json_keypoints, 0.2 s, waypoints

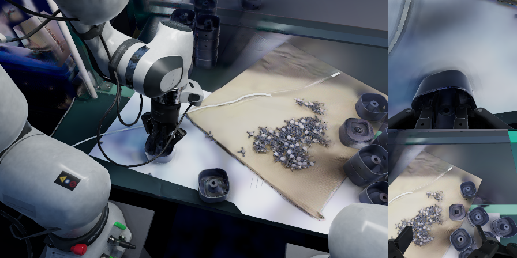R 350 -332 396, 48 2 -87, 1 -100 -2, 90. L 255 190 30, -30 10 -95, -32 -95 0, 25. Camera -121 -2 725, 54 13 -83, 23 -97 0
{"right": {"points": [292.3, -333.7, 501.2, 350.1, -276.8, 397.1, 350.8, -386.4, 395.4]}, "left": {"points": [290.7, 177.9, 143.8, 247.3, 168.4, 30.0, 261.7, 211.5, 30.0]}}

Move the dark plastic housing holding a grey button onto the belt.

{"right": {"points": [291.7, -321.9, 487.7, 344.1, -290.8, 381.0, 349.7, -343.3, 381.5]}, "left": {"points": [289.1, 177.9, 184.2, 251.3, 180.3, 69.9, 257.8, 199.6, 70.0]}}
